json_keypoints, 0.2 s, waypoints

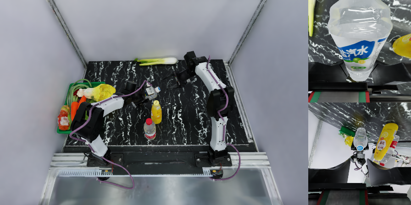R 393 -49 207, -4 76 -65, -86 -35 -36, 57. L 372 100 71, 46 -56 -69, -88 -38 -29, 55. Camera -176 9 958, 51 2 -86, 0 -100 -2
{"right": {"points": [397.8, -140.2, 285.3, 426.1, -35.6, 221.0, 359.9, -62.7, 193.5]}, "left": {"points": [317.0, 166.7, 154.2, 339.2, 85.6, 60.6, 405.8, 113.9, 82.3]}}

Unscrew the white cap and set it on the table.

{"right": {"points": [396.5, -129.0, 279.5, 421.3, -23.0, 216.3, 355.0, -50.0, 190.7]}, "left": {"points": [320.7, 170.9, 164.5, 352.3, 86.7, 78.7, 408.2, 109.8, 100.9]}}
